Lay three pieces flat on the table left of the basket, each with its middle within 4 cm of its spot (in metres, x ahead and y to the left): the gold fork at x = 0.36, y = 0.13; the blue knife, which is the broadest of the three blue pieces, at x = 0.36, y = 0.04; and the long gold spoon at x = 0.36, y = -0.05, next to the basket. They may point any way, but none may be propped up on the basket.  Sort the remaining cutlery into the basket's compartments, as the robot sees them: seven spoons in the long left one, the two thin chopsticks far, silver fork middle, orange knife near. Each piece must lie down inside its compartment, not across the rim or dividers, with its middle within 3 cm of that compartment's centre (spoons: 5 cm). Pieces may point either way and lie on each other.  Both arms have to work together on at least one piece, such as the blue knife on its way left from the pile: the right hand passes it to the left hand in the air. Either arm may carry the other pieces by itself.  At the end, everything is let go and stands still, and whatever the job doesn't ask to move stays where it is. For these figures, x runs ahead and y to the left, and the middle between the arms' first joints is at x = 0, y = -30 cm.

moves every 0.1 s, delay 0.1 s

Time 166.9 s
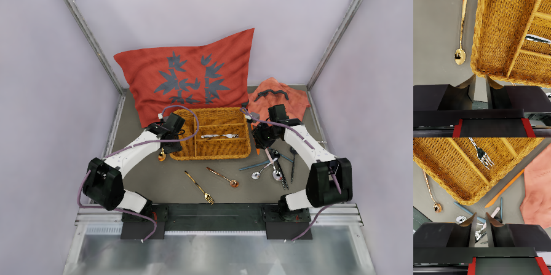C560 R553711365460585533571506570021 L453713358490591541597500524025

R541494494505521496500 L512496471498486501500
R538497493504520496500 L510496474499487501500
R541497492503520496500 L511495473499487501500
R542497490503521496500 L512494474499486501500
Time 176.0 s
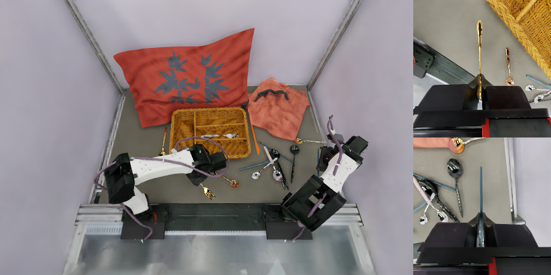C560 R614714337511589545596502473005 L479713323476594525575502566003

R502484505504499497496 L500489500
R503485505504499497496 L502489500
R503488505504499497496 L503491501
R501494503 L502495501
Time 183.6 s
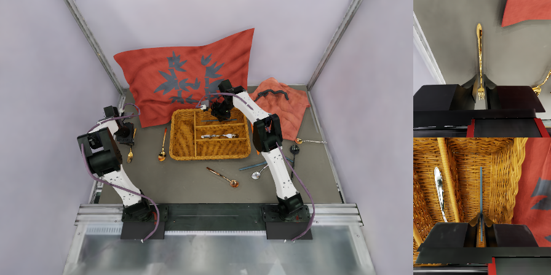C560 R506729414450586508498490599016 L389734382500594534600500500015

hold
hold
hold
R500477500502499503500 L501487499
R500455500504499506500 L500474499
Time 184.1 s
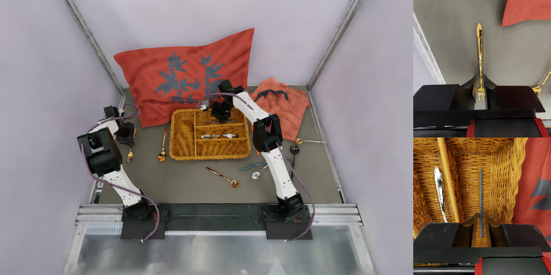C560 R506729414450586508498490599016 L389734382500594533600500500015

R500440495505500508500 L500462500
R499427491507501510500 L498449505
R501430478507504508510 L498446506505500502500
R503442465505508506510 L500447502506500502500
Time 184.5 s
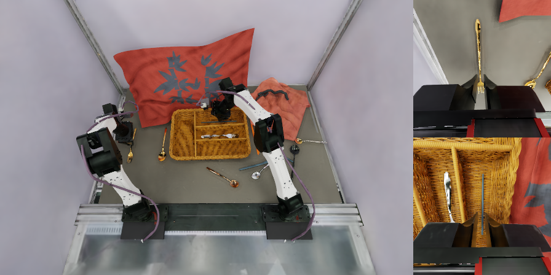C560 R505721412447584507497490599017 L389728381502595530600498500015

R502461469504509504508 L501458500505501501500
R500475470503511503500 L503464497505501501500
R496485470503511502500 L504467496507502501500
R498490463501512500500 L505466495508503501500
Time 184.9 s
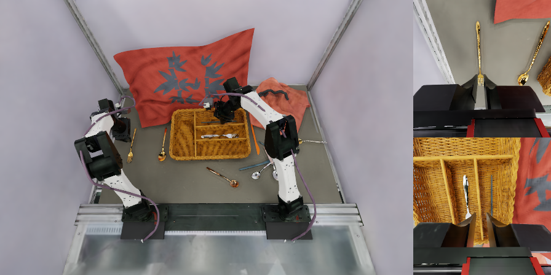C560 R508713398445583510504491600026 L390720380501595531600499500015

R499485462502514500500 L507467493510504501500
R499480465504515500500 L510474488510505501500
R501480466504515500500 L512481485509505500500
R502483465504516500500 L512484485510506500500
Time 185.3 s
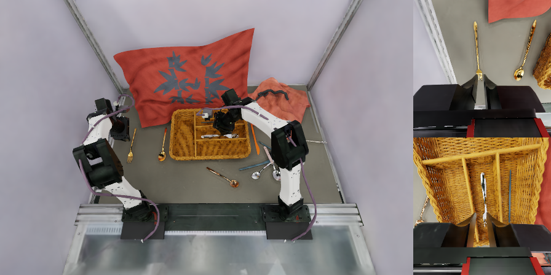C560 R508714383448585511512495599026 L393714375502593536600498497015

R503487464503516500500 L511483489512506501500
R504490463502516500500 L511483490514507501500
R503490463502516500500 L511483491515507501500
R503490464502516501500 L511483492516507501500
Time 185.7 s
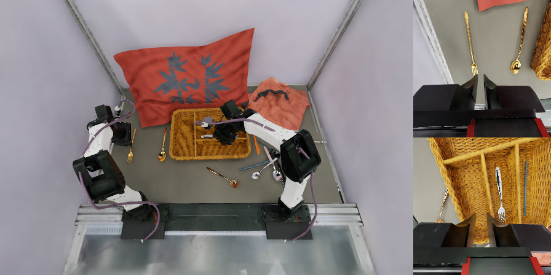C560 R509714371451586513520496598026 L397712369505591541600498494015

R503490464502516501500 L511484492516507501500
R503492464501517501500 L513484490516508501500
R503494463501517501500 L515483488517509500500
R503496474502515501500 L512485493515508500500
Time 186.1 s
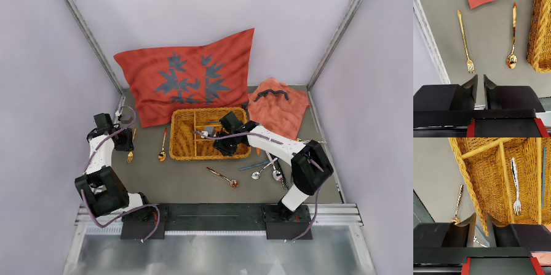C560 R510713355454587516530499595026 L401710362508586550599497488015

R504500474501515501500 L513485492515508500500
R503501477502515501500 L513486493515508500500
R503503478502514501500 L513488492514508500500
R502502481502512502500 L511487494513507500500
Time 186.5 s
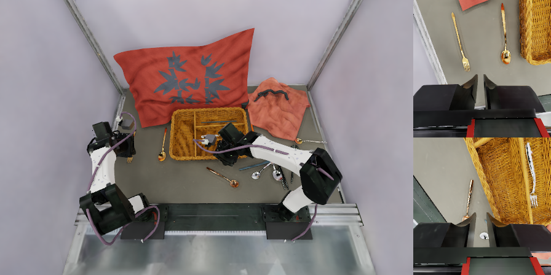C560 R511716344457589517538501593026 L405708357512581558598497483015

R501501487503512502500 L509488498511506500500
R501501491503511502500 L508491498509506500500
R500500492504510502500 L507492499508505500500
R500499495504509503500 L506492499508505500500
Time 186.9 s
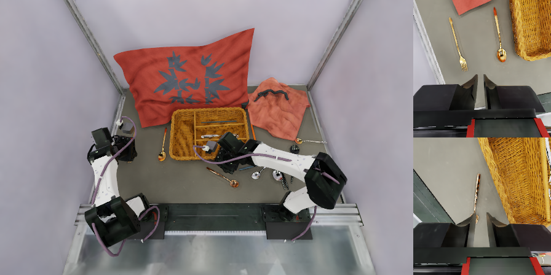C560 R511718339458589518542502591026 L407707355515577562598498479015

R500498497504508503500 L505492500507504500500
R500497498504508503500 L505493499506504500500
R500497498504507502500 L505493499506504500500
R500498497504507502500 L505494498506504500500
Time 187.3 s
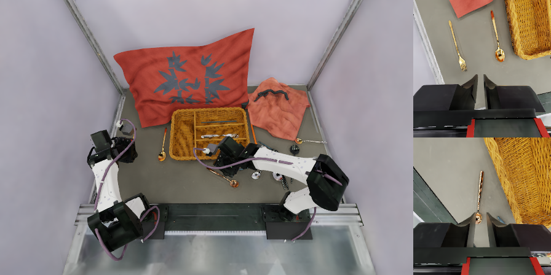C560 R511720336458589518546503589026 L408706354516574565597498477015

R500497498504506502500 L505495499505503500500
R500496501505506502500 L504495500504503500500
R500495504505505502500 L504496501503503500500
R500495505505505503500 L503496501503503500500
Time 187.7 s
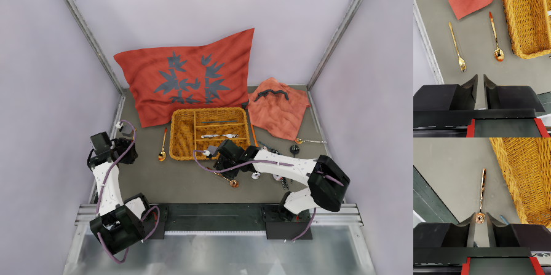C560 R512720334459589518547503588026 L409705353517573566597499477015

R500495505505504503500 L503496501503502500500
R500495505504504502500 L503496501503502500500
R499494505504504502500 L502496502503502500500
R498496504503503501500 L501497502
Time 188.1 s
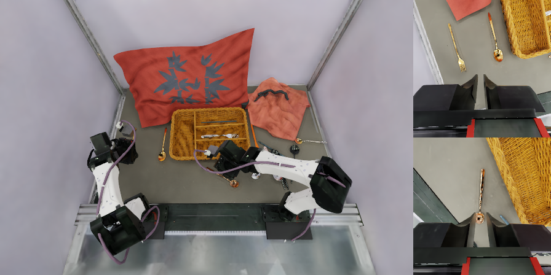C560 R512720335458588521549502587026 L409705353518572567597499475015

R499498502
hold
hold
hold
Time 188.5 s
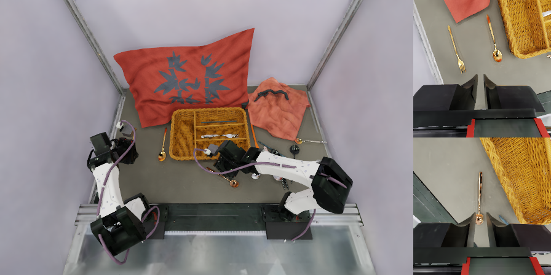C560 R511719335458587524551500586026 L410705353519571568597499474015

hold
R496512499500502500500
R492521498500504500500
R491526497499505500500
R493528499499504499500
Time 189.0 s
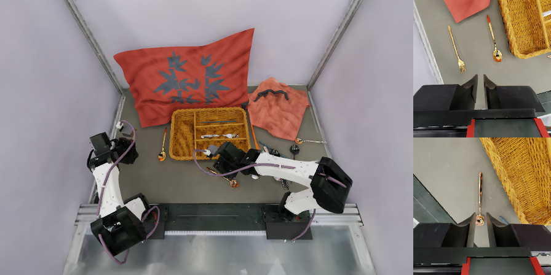C560 R510721335458587526552500585026 L410704353519571568597499474015

R495525502499503499500
R497520503
R497518502
R498517501
